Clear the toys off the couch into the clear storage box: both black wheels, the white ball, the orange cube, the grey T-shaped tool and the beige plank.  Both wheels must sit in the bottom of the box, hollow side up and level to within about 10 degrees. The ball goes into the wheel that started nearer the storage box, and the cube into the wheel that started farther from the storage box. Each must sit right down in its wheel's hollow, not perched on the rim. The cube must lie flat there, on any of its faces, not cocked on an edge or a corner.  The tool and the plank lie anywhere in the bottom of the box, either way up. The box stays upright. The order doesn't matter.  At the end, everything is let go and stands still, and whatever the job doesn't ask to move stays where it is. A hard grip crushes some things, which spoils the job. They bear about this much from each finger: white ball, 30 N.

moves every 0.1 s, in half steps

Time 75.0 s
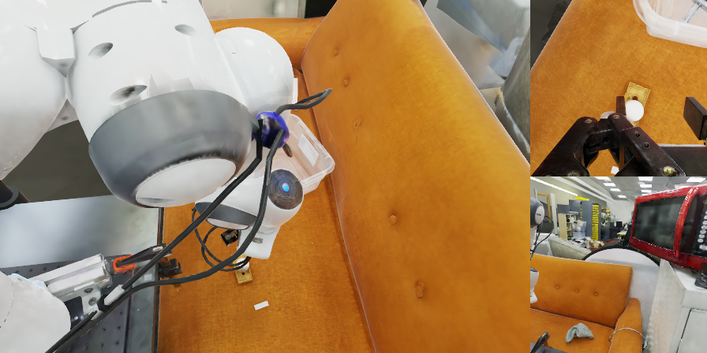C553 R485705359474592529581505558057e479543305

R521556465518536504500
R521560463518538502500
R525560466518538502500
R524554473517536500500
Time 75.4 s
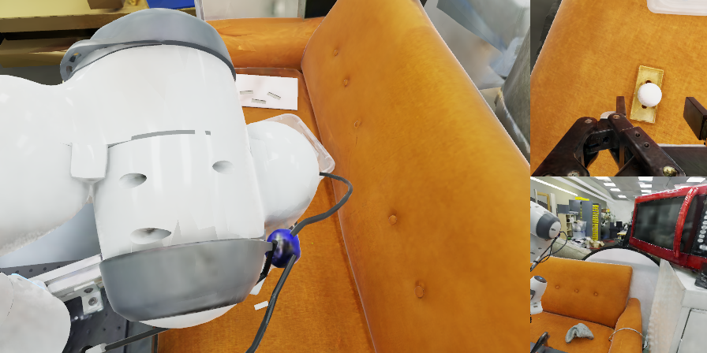C553 R485713349477590537590506544057e484553290

R526550480517532500500
R529544491515526499500
R530540498513522498500
R535534504512520496500
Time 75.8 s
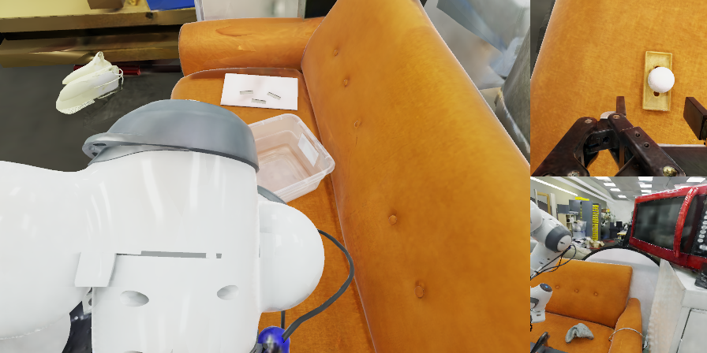C553 R483718343479588543594506534057e485561277

R538526511510516495500
R536526517508510494500
R536526517506508494500
R536528517506506494500
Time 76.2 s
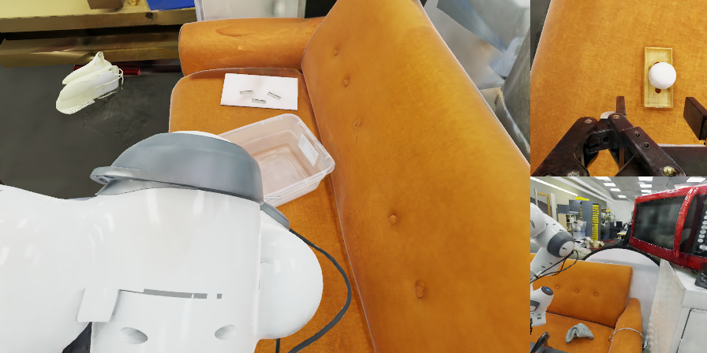C553 R483721343480587545595507530057e485565274

R535530516505506493500
R535532514505506493500
R534530512505504493500
R534524512505504493500
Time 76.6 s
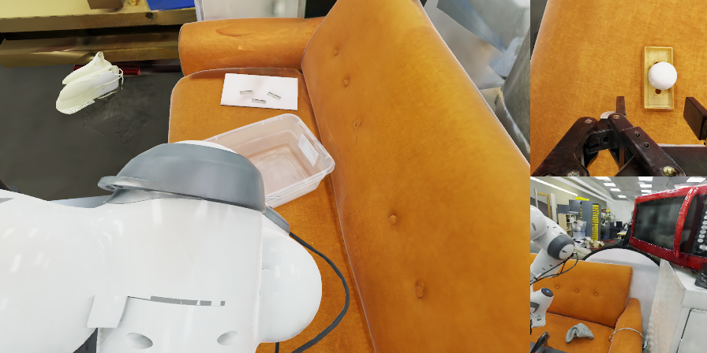C553 R483723343480587545595506530057e485567274

R535520510505504493500
R535518508505504493500
R535516508505504493500
R533516507505504493500
